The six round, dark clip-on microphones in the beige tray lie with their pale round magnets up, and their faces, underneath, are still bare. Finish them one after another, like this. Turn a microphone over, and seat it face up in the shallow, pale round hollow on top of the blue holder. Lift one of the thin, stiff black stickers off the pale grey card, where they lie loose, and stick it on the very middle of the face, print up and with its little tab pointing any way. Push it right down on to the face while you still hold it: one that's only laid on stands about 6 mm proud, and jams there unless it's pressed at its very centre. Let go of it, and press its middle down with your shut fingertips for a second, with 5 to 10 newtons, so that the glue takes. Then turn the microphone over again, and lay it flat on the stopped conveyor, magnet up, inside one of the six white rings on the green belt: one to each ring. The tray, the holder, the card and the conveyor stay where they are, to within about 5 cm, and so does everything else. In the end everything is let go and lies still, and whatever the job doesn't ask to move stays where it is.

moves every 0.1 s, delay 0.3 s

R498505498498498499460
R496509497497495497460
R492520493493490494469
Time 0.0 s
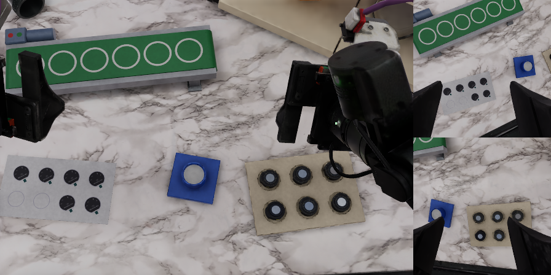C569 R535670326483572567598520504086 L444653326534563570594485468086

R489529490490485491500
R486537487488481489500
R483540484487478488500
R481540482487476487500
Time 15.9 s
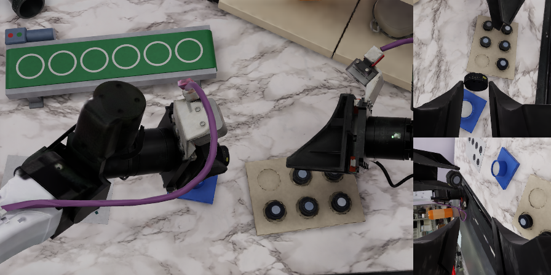C569 R531682312410540519543587523043 L506680314587542524531490405029

R524518469500495469500 L479536499483488534490
R522513473502496470500 L480532498484488533490
R522511477503497470500 L479530498484488532490
R522510479503497470500 L479530498483487532490
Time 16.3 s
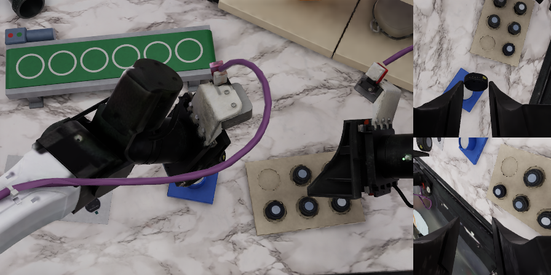C569 R539685304426565518567567533043 L504683315572565524542488410029

R522511481503498470500 L478530497483487532490
R523511482503499470500 L478529496483487532490
R523511482504500470500 L478528494484487532490
R523510483504501471500 L478525493485488531490
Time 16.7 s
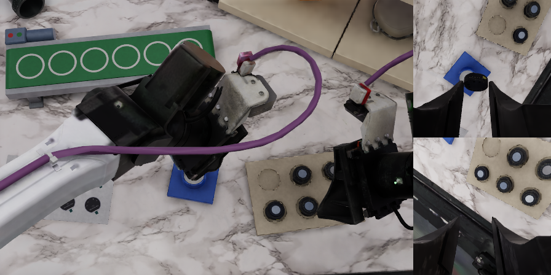C569 R543686298445581520579543543043 L503687317552583520551489415029

R521510487501502477500 L479522492487490526490
R520511488500504480500 L479521491488490525490
R519512489499505482500 L479520492488490525490
R516510489499505484500 L483518493489491523490
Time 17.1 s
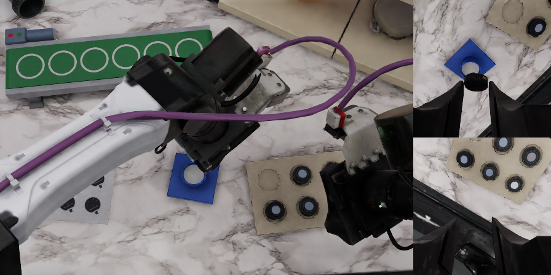C569 R546687294464590526583518552043 L501692318530595512560491421029

R514510490497505489500 L484520493491493520490
R513509491496506492500 L482520491492494518490
R511509492495506494500 L483517491494495515490
R510509492495506496500 L487514494495495512490
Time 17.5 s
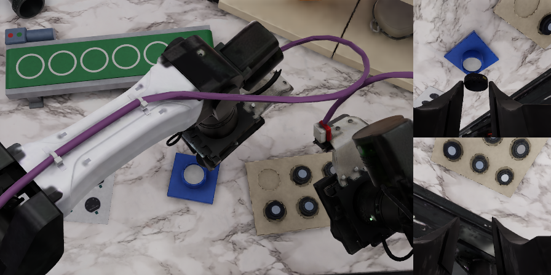C569 R548687293476592530584504554043 L500694318514599505566494425029

R508509492495505496500 L488512495496496510490
R507509492495505497500 L490511495497497508490
R507508493495504497500 L490510496498497508490
R505508493496503497500 L490510496498497507490
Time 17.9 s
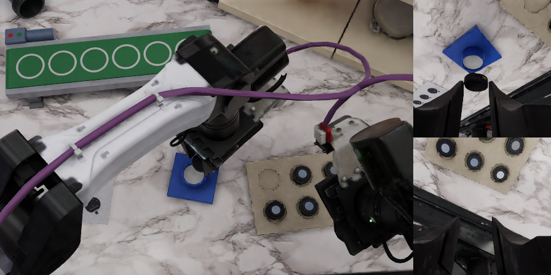C569 R550687292480593531585501553043 L499697317507600502568496427029

R504507495497502498500 L490510496498497507490
R503506497 L492510496497498507490
R501503499 L493509496498499506490
L495506497498499504490
